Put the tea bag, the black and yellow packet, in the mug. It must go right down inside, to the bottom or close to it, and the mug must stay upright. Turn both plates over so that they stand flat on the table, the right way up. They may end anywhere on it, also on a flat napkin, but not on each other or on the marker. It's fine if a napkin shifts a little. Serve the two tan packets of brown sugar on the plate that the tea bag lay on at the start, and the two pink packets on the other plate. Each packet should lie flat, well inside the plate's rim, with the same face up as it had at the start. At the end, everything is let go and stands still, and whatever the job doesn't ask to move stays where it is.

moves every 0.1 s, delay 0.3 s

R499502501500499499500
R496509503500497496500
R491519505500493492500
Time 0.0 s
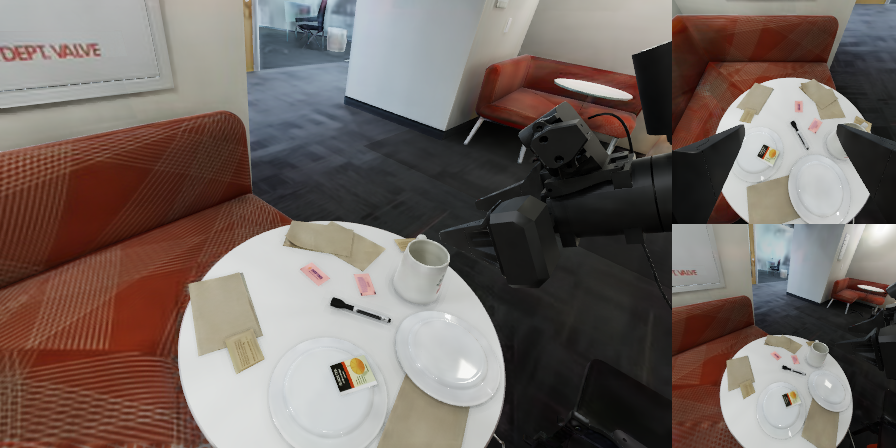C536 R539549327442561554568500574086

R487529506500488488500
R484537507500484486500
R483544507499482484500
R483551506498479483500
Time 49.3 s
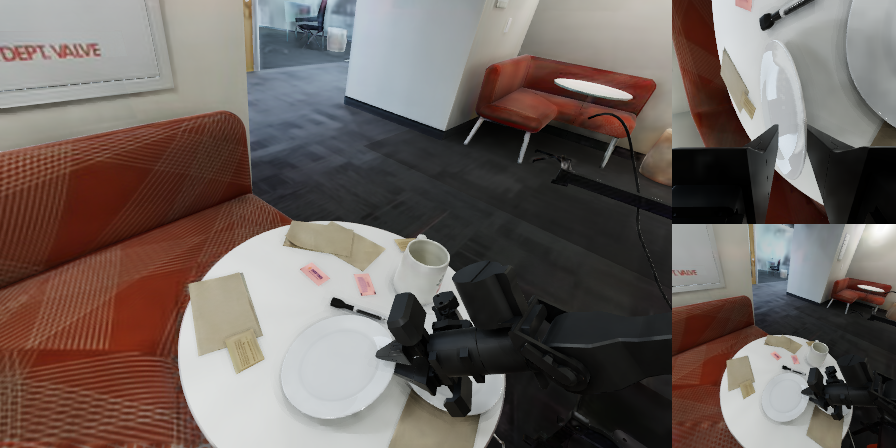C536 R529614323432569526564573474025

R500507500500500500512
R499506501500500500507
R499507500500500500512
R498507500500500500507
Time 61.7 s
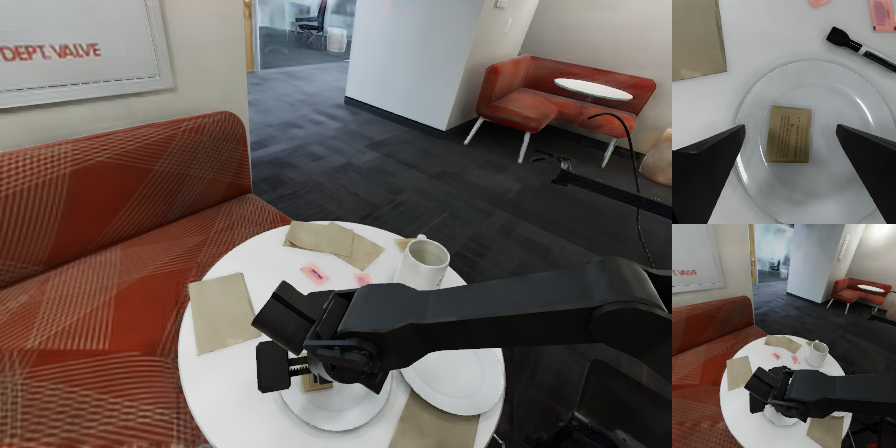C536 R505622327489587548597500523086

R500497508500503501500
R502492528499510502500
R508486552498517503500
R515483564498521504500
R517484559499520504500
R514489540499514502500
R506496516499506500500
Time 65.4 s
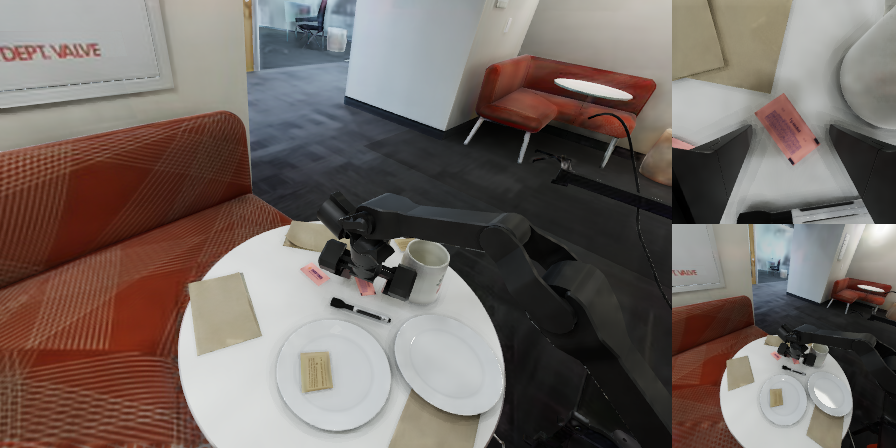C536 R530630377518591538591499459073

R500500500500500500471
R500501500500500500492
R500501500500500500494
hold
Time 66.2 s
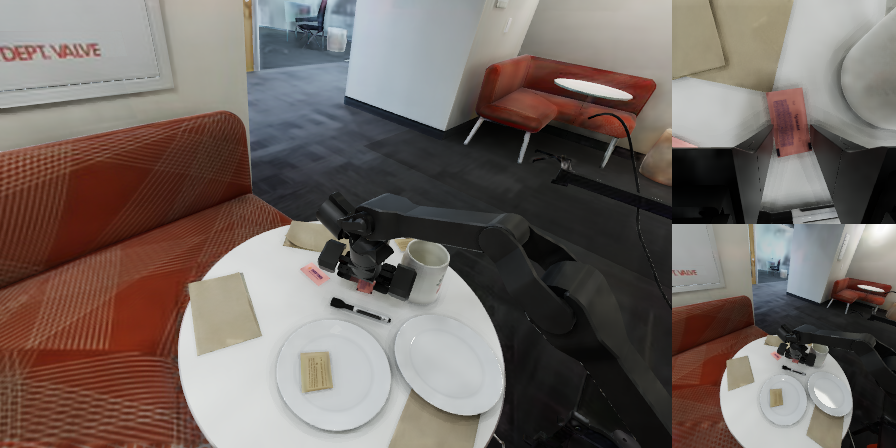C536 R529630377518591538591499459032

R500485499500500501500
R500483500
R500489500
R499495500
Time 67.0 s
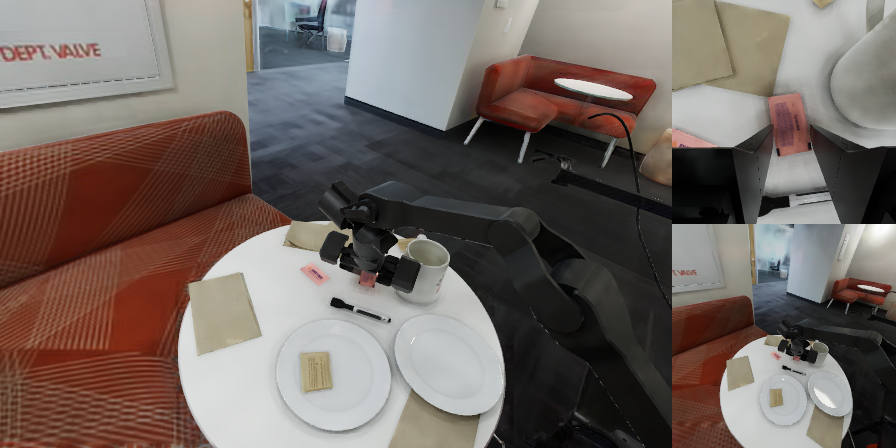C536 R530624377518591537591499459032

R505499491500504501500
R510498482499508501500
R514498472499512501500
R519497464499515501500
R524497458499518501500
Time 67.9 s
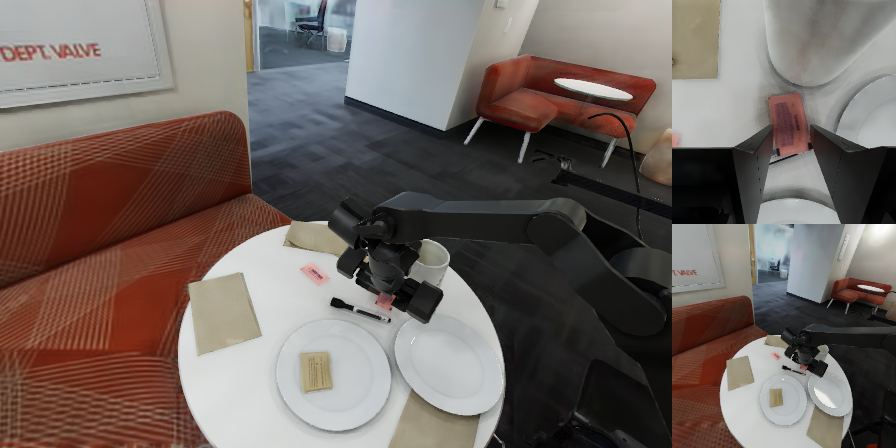C536 R541622357526592529576499435032

R529501463501514499500
R523501472501511499500
R515500483501507499500
R506500493
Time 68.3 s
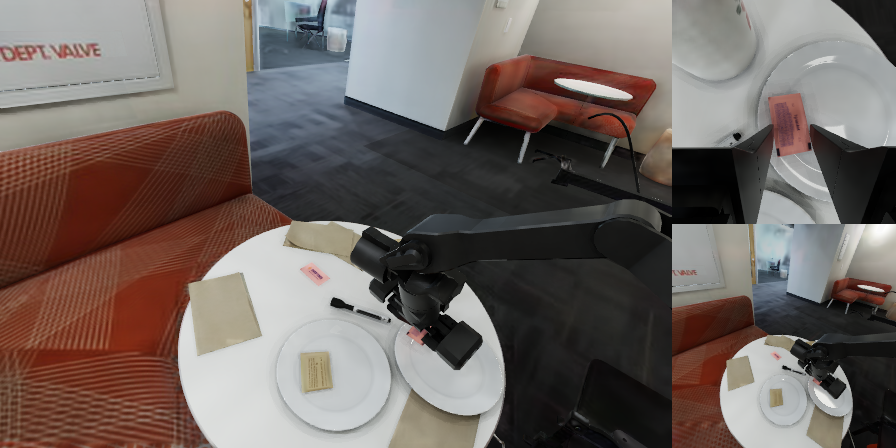C536 R553622340533591523559499420032

hold
hold
hold
hold
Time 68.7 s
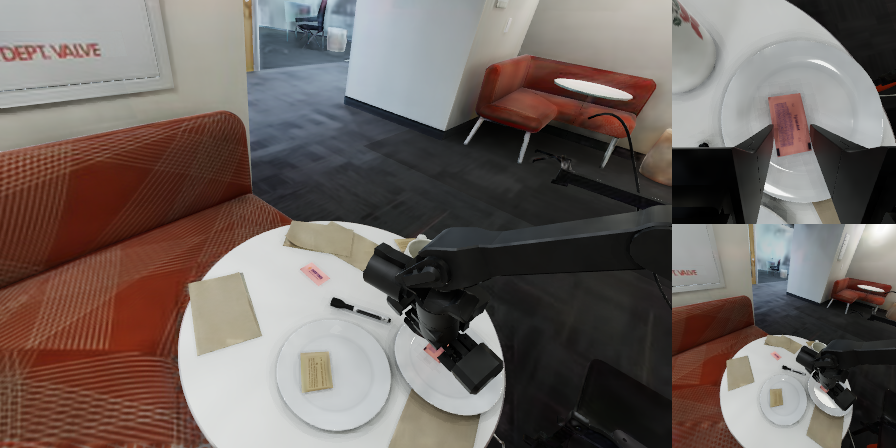C536 R557622336536591522554499416032

R499504502
R500508504
R500506503
R500506503
R500507503
R499506503
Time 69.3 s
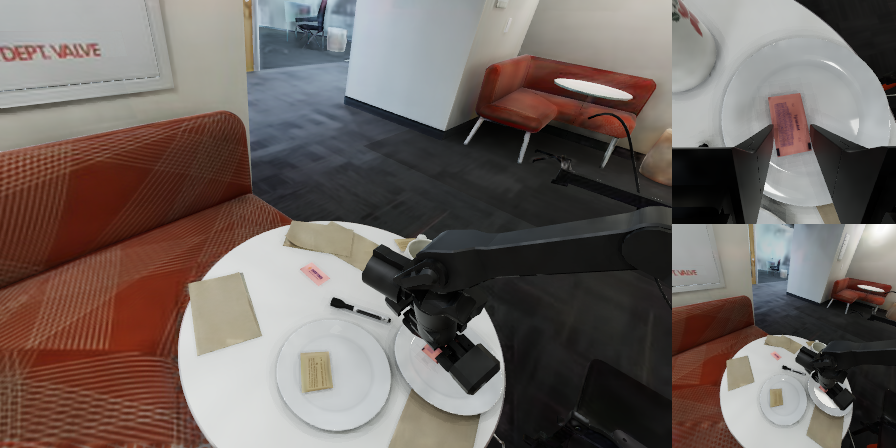C536 R557624337535591522554500416032

R499505502
R500506501
R500506500
R501504500500500500513
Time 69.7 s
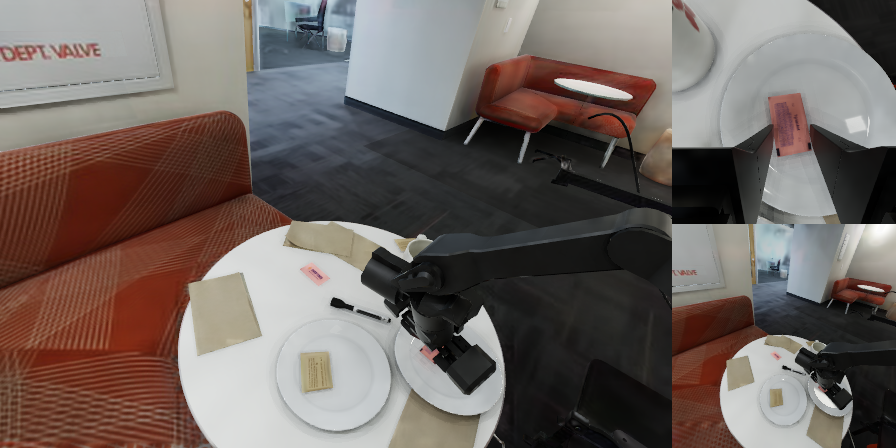C536 R557626338535591522554500416032

R501502500500500500513
R501500500500500500508
hold
hold
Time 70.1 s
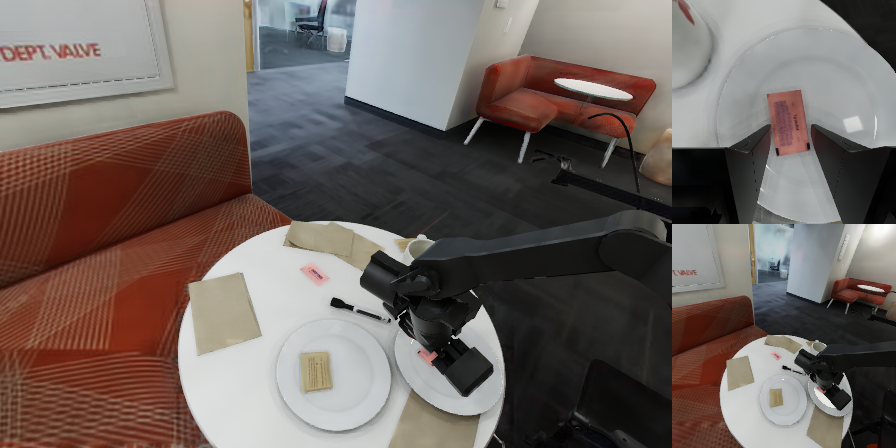C536 R557628338535591522554500416047

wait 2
R500495500
R500490500
R499489500500500500521
R500490500500500500521
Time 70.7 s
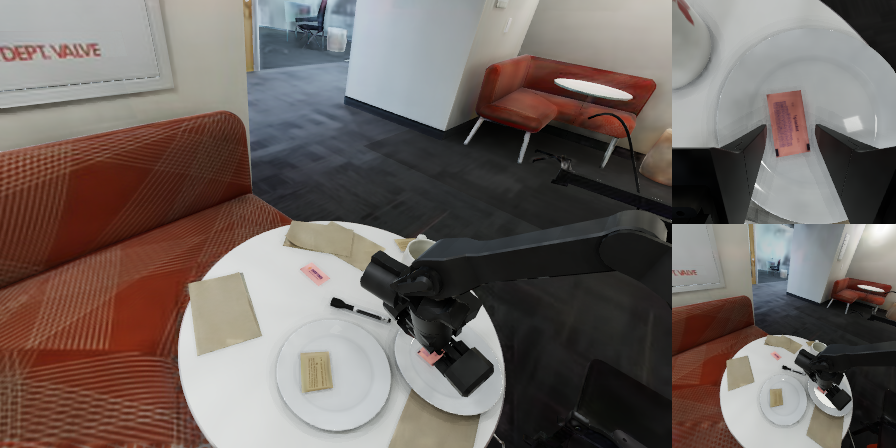C536 R556627338535591523554500416045

R500491500500500500529
R500491500500500500516
R500494500500500500509
R499498500
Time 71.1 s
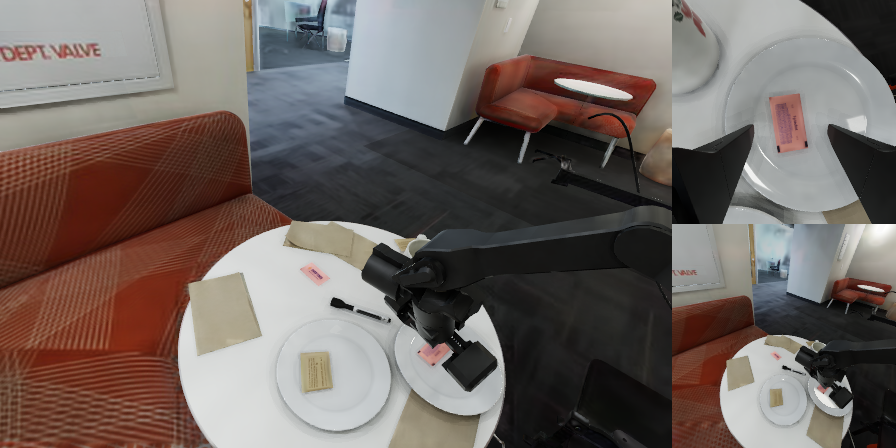C536 R556623338535591522554500416076

hold
hold
hold
hold
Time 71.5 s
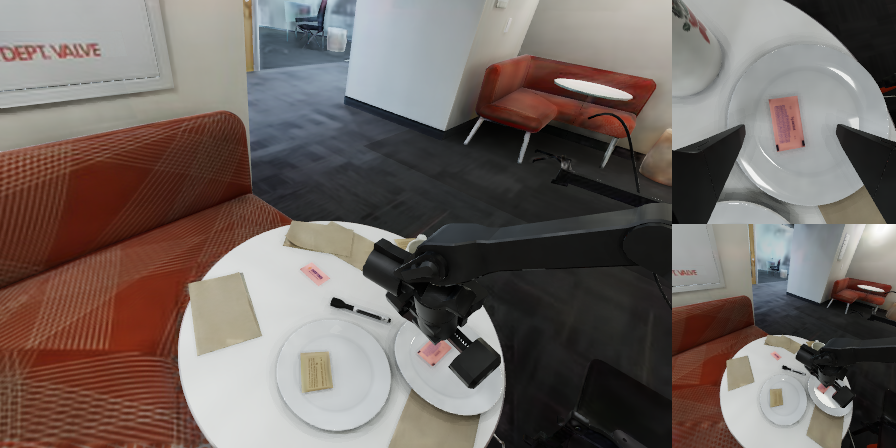C536 R557622338536591522554499416086

R496496508500500504500
R485485528502499514500
R475465556506497525500
R472440581513494533500
R480414594521490535500
R495395593528487531500
R509389580531487524500
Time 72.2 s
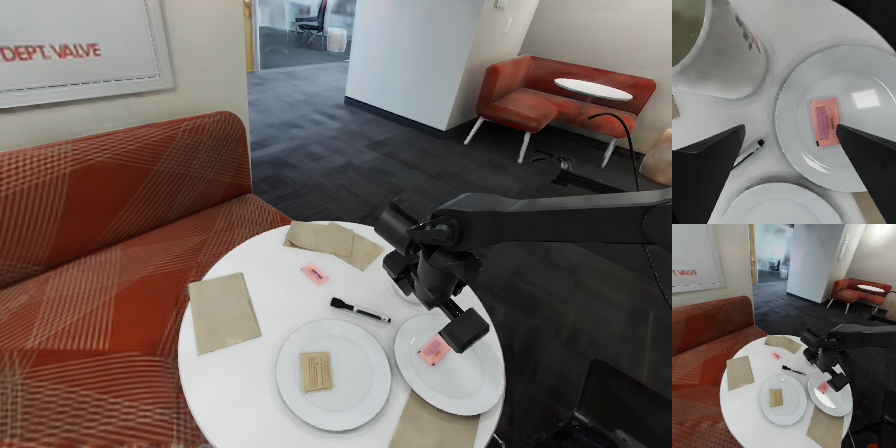C536 R549609357507595530554522419086

R518401559529489516500
R514434532520492508500
R506473512508496503500
R500496502
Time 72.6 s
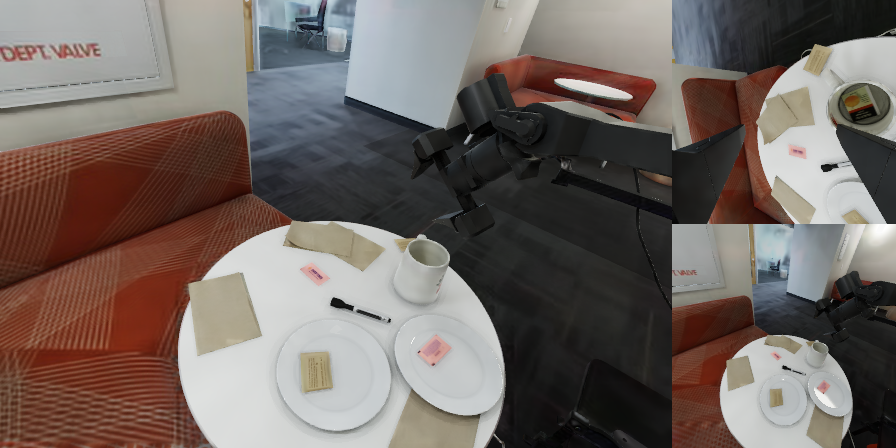C536 R551569390469572562549568446086

hold
hold
hold
R499505504
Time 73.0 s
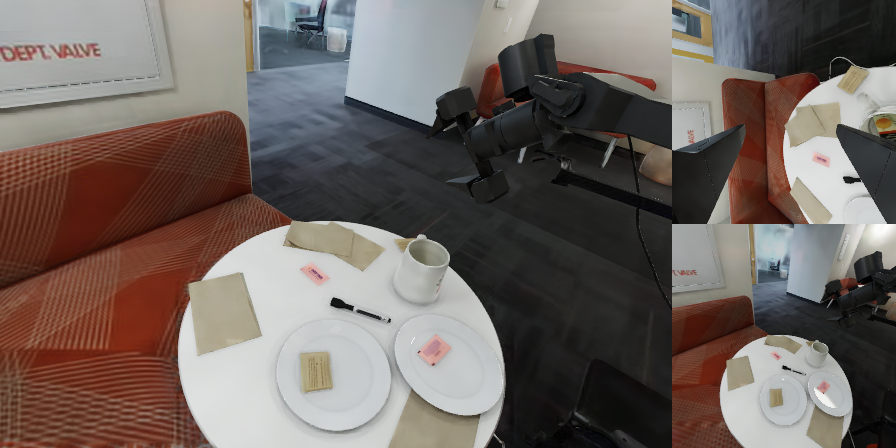C536 R553562393465567566549573452086

R497519516498498500500
R496538531497495500500
R498555542496493500500
R499569547496491501500
R503577545495490502500
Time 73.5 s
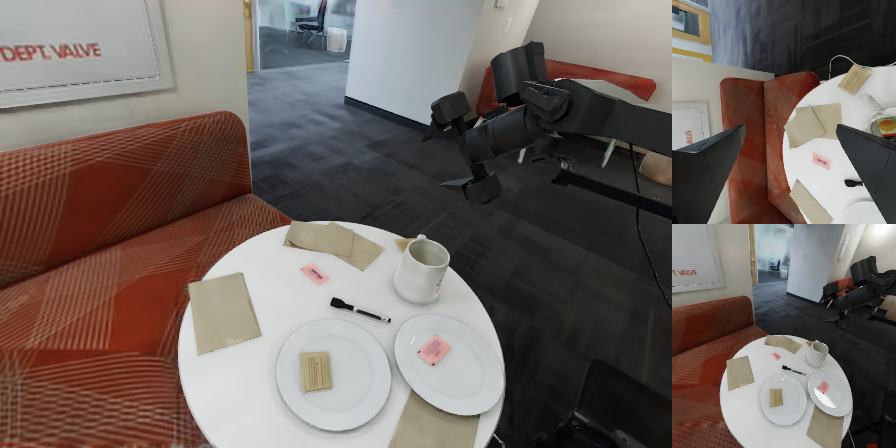C536 R552569399463568563550572452086

R506579539496491503500
R509574530497492503500
R509560521498494502500
R505537511499496501500
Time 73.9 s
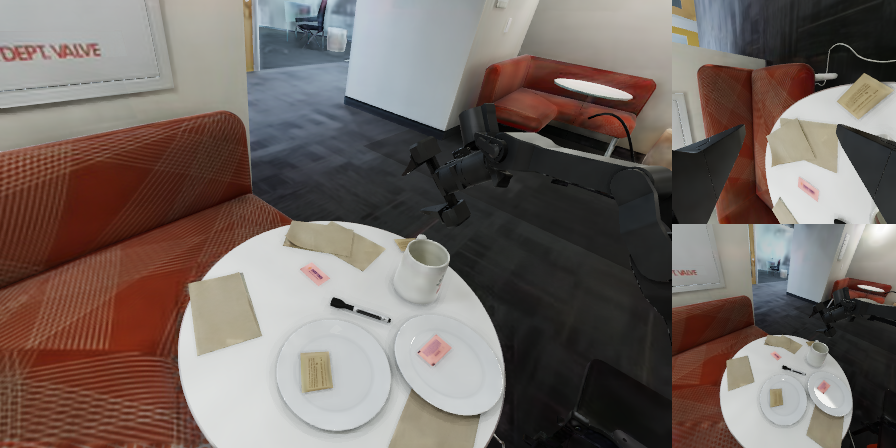C536 R553600416454571553554570453086

R502514504
hold
hold
hold
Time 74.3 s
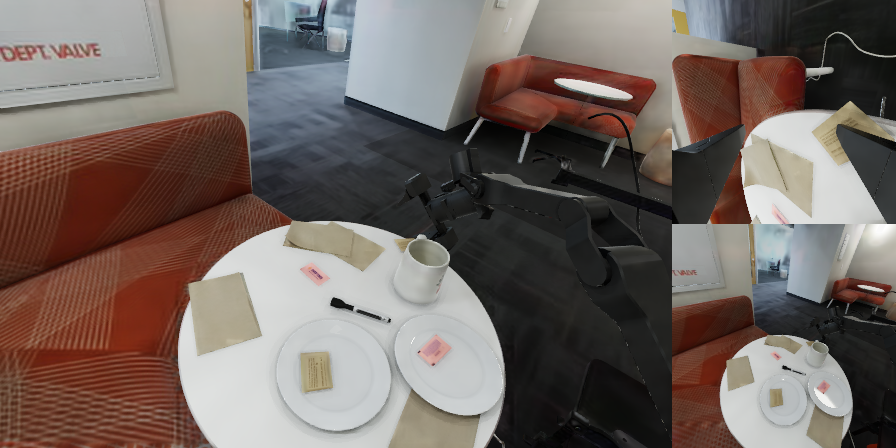C536 R556618421450572549555570455086

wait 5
R500506500
R500511501
R501514501
R501513500
R501507500
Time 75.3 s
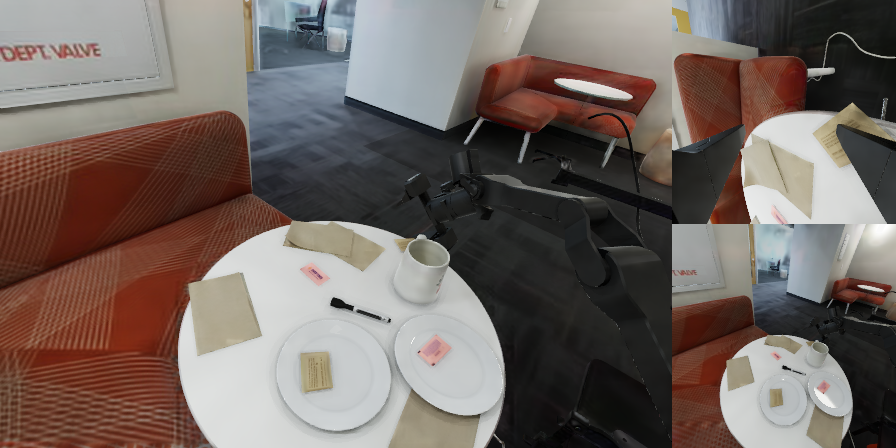C536 R556619422449571549555570455086

R501505500
R504505494
R508504490498501500500
R510505488497502500500
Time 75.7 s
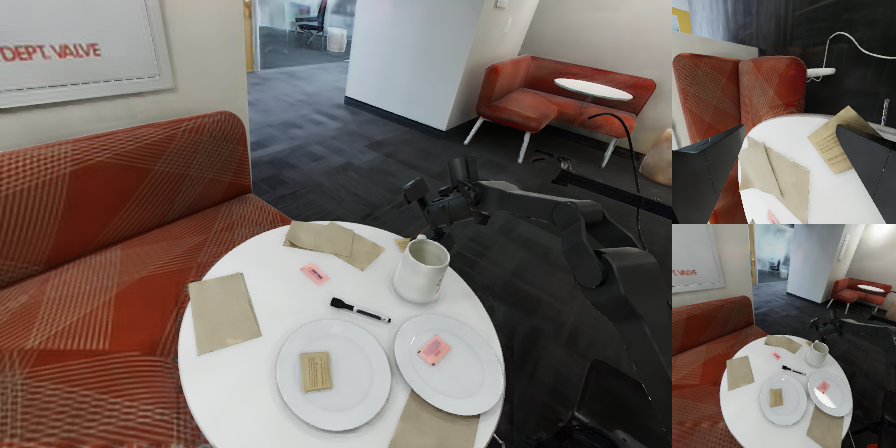C536 R556621422449571549555571456086

R510505488497502499500
R510505487
R511504487
R512505488498502500500
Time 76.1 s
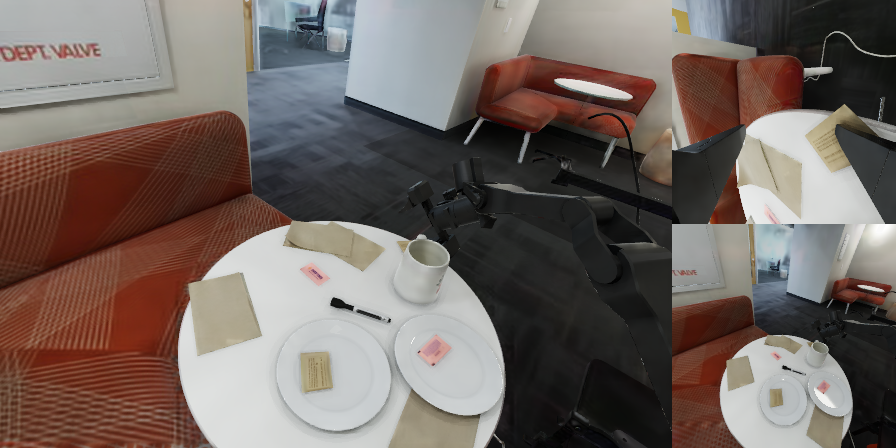C536 R559621418450571549555570454085

R511505488498502499500
R511505487498502499500
R510505487
R511505487497501500500
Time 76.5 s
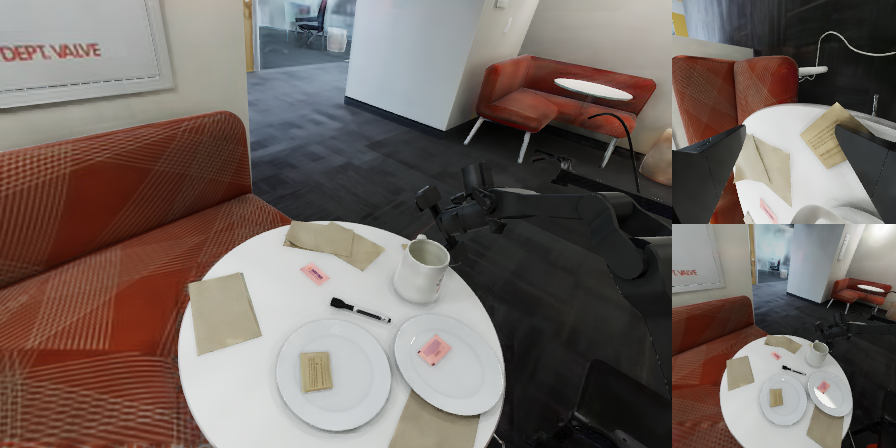C536 R563621413451572549554569453084

R510504488497501499500
R510504487498502499500
R511504487
R510504487498501500500
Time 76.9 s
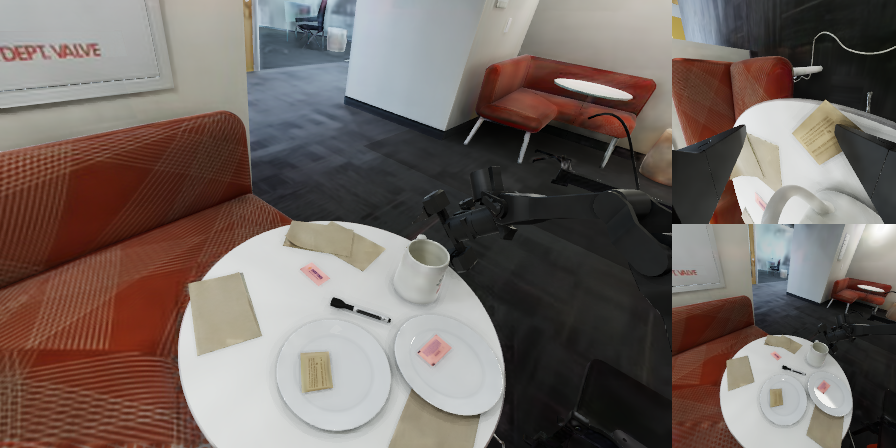C536 R566621409452573548554568450084

R510504487497501499500
R509504487497501499500
R508503487
R508503487498501500500
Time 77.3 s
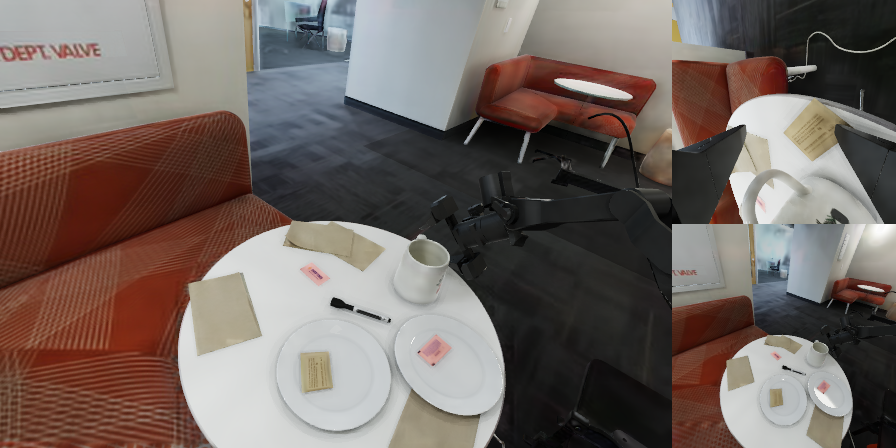C536 R570622404453575547553567448084

R509503487
R505503491
R504502492499501499500
R504501492
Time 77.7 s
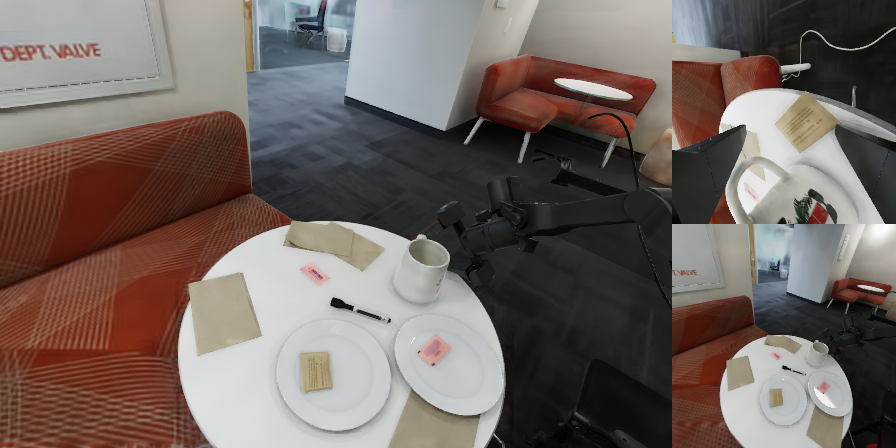C536 R573623399454576546553565446084

R505501492
R505501492499501500500
R505501492
R504501493
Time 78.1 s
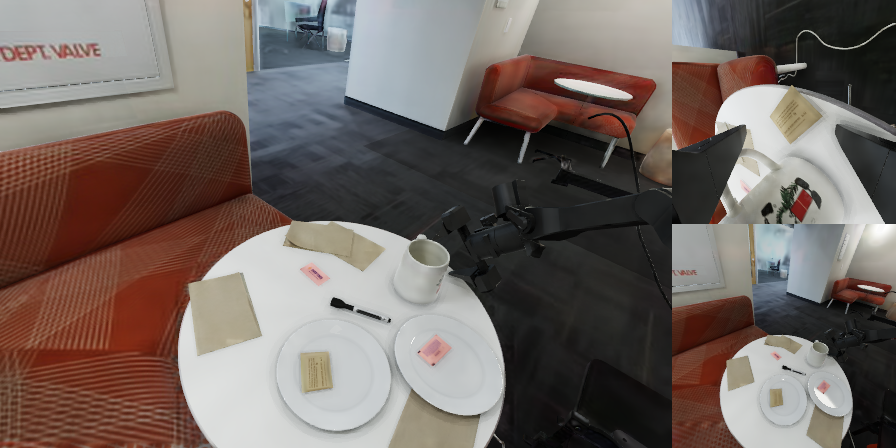C536 R575623396455577546553564445084

R503501494
R502495497
R501489499
R501486500
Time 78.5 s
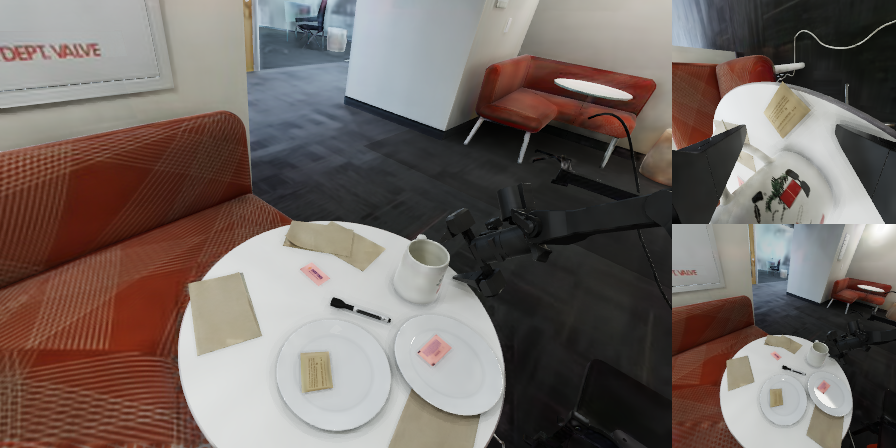C536 R576623393455577546553564444084

R501486500
R500492499
R500497500
hold
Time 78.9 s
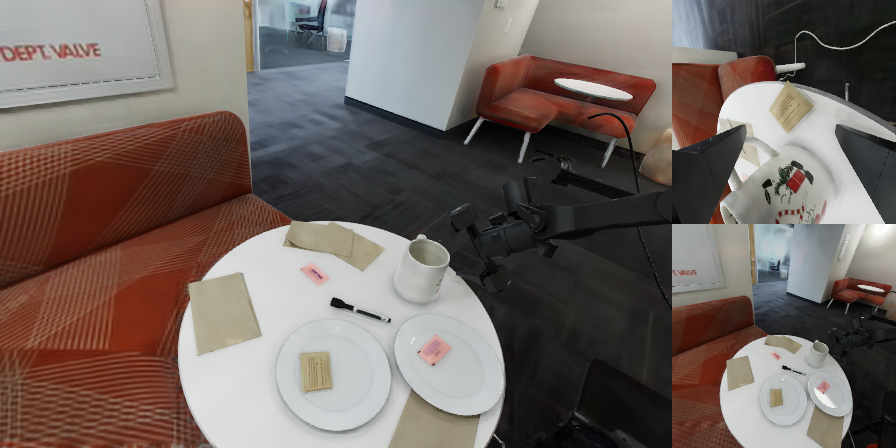C536 R577618393455577546553564444084

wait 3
R497501504
R493502509499501500500
R491501512500502500500
R491500513
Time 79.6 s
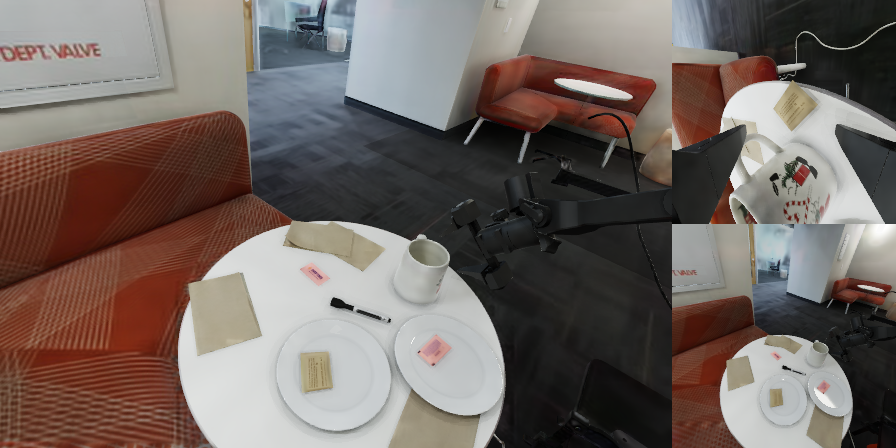C536 R577617394455577546553564444084

R493500510
R493499510501501501500
R493501511
R493501513501502501500
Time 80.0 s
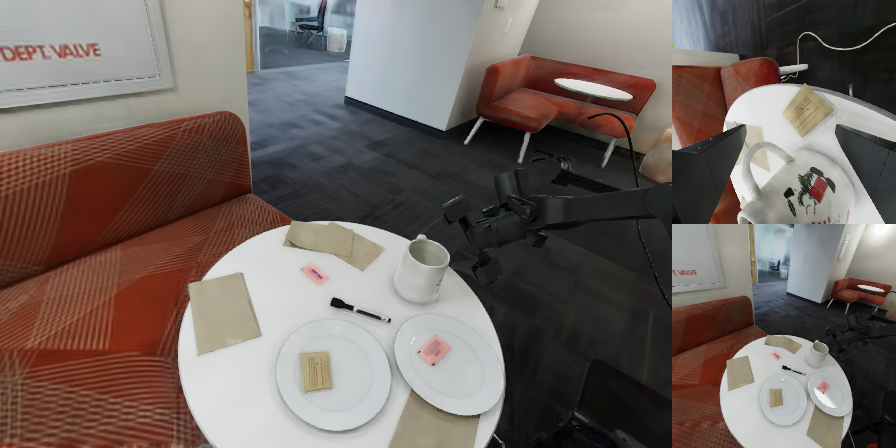C536 R573617398456577546552564444084

R492501513
R494501510
R494500510501501500500
R492501511
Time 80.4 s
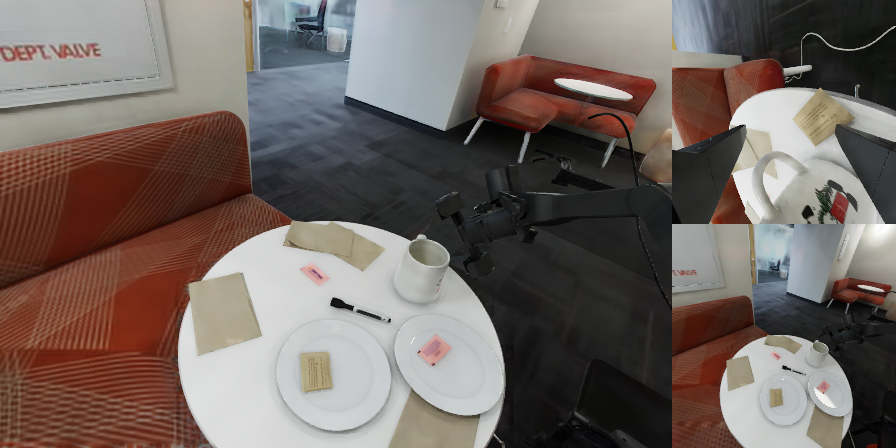C536 R570618403456576548550565443084

R492502513501502500500
R492501513
R495506508
R497511504501500500500
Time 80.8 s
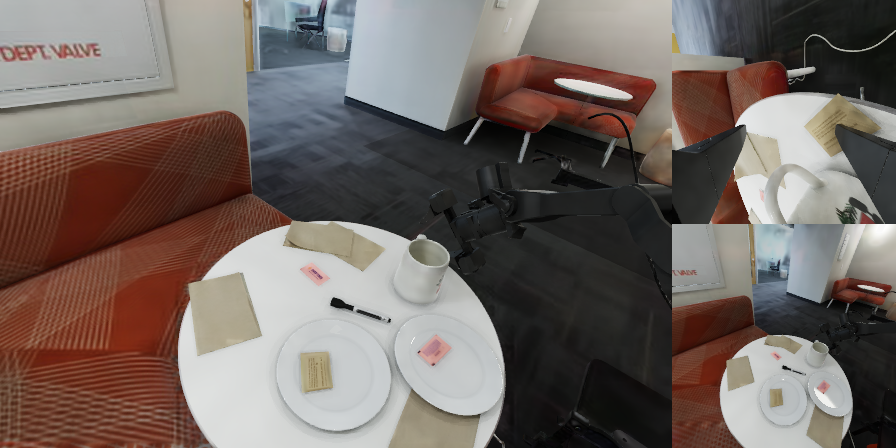C536 R567618407456575549550566444084

R500512501
R500510501
R500506500
R500504499
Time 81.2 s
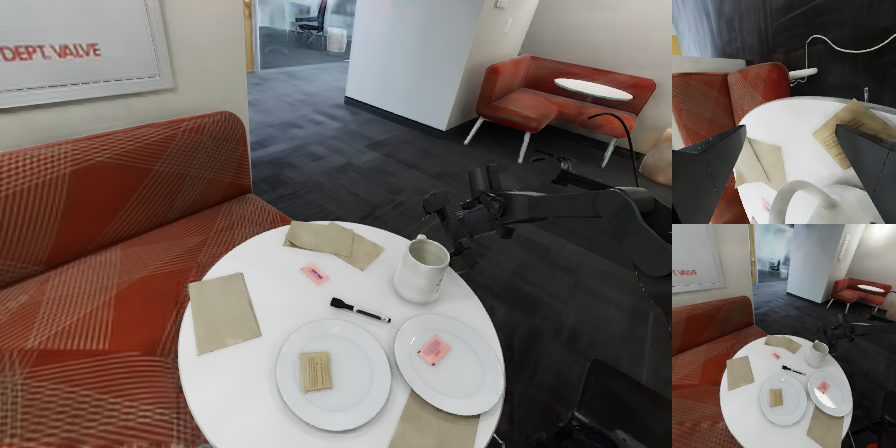C536 R565621409456574551549567444084

R503504495
R507505490499501500500
R508505487
R509504488
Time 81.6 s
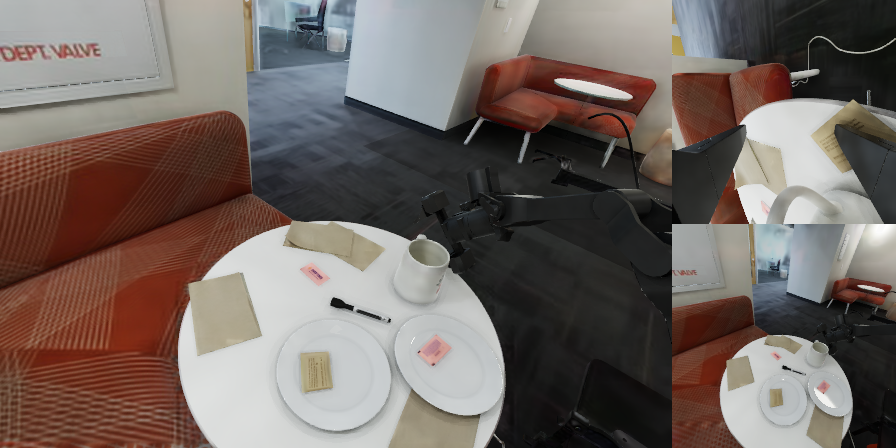C536 R565621410456574552549568445084

R509505487498502500500
R509505488
R508505488
R509505488
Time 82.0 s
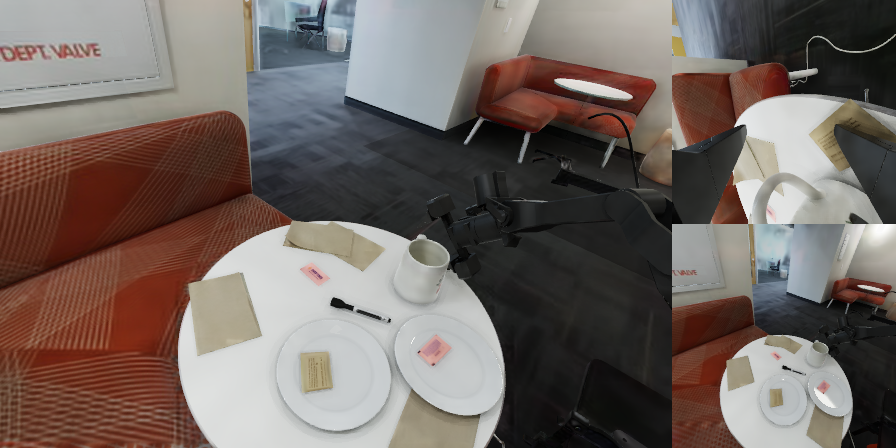C536 R568621405456573552548568444083

R509505487499502499500
R509505487
R509505487
R509506487
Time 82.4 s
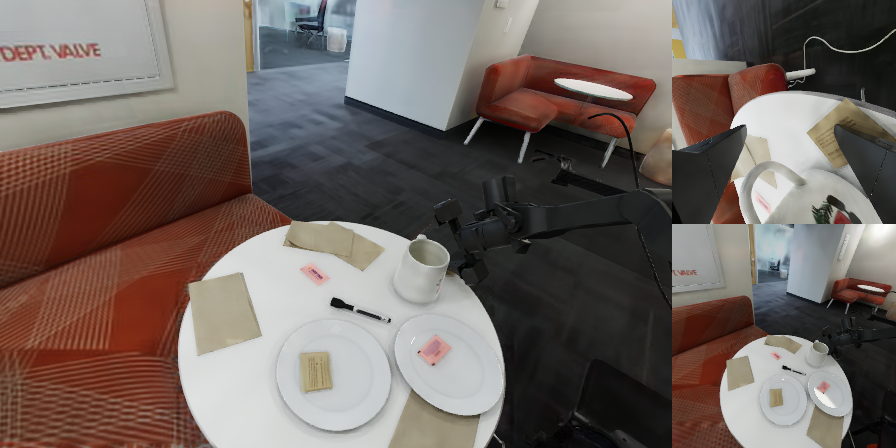C536 R571621401457573552547568444083

R509505488499502500500
R509505488
R506505491
R505505491
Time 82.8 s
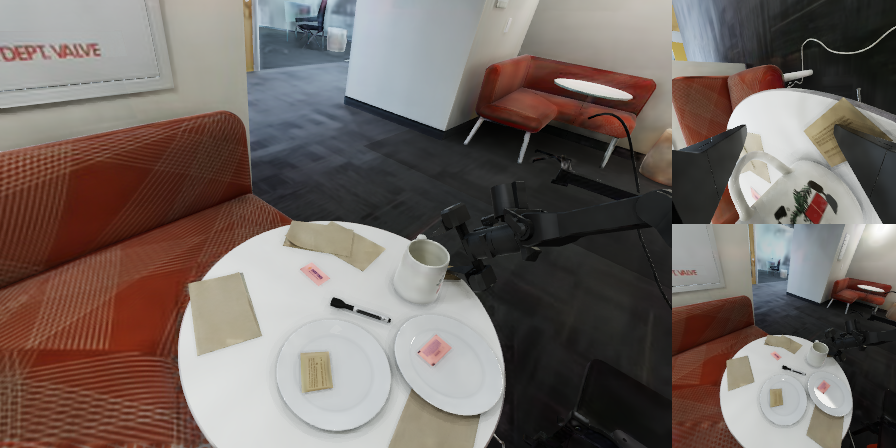C536 R574621397458573553546568443083

R506505491
R506505491
R505503492498501500500
R506503492
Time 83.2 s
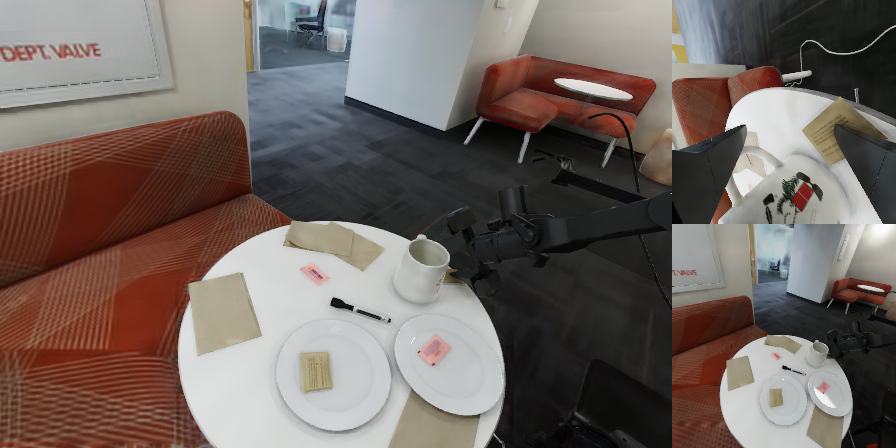C536 R576621394458573554545568443083

R505502492
R504496495
R502491497
R501487499
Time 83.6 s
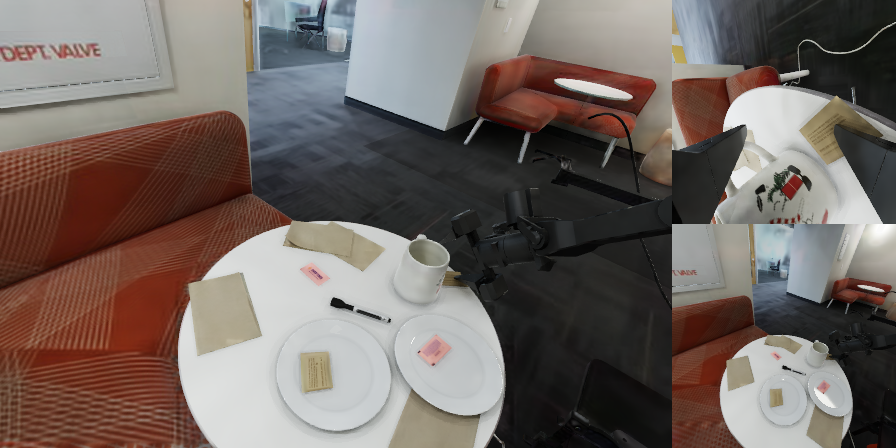C536 R578621392458574553545568442083

R500485501
R500491501
R501497500
hold
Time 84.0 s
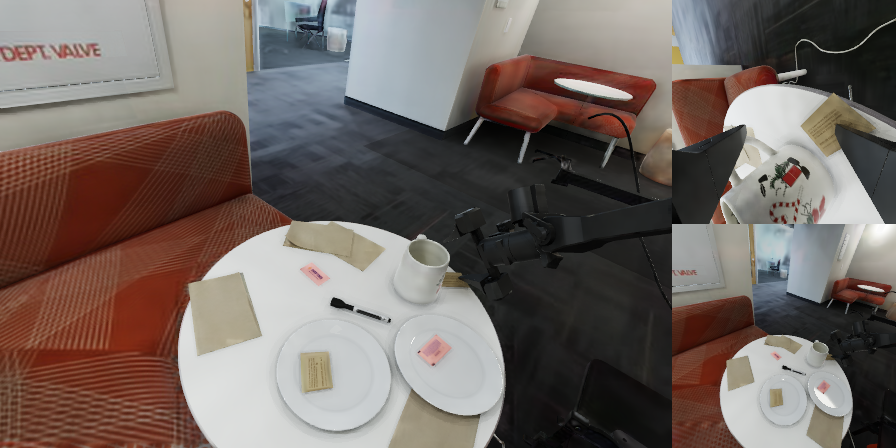C536 R578618391459575552545567441084

hold
R500500500500501500500
R500501502497503499500
R500505504493505499500
R500506505490507499500
R500509504487509499500
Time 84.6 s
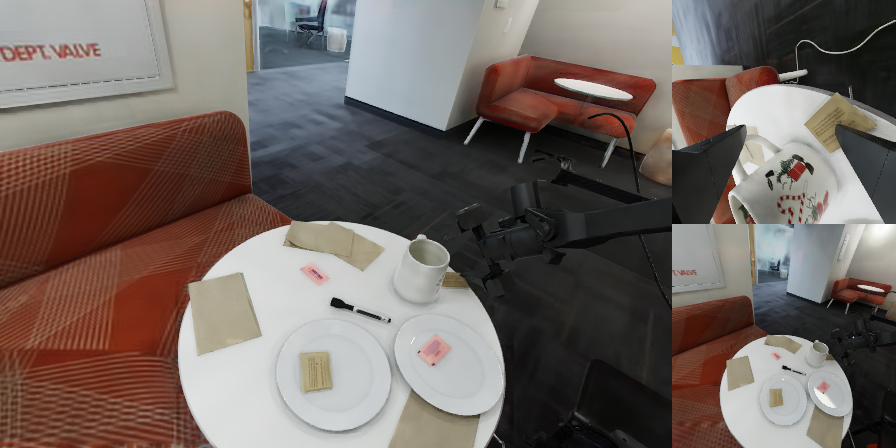C536 R578617391460575552545566440084

R501509504485511499500
R501510502483512497500
R501509500482513496500
R501508497482514496500
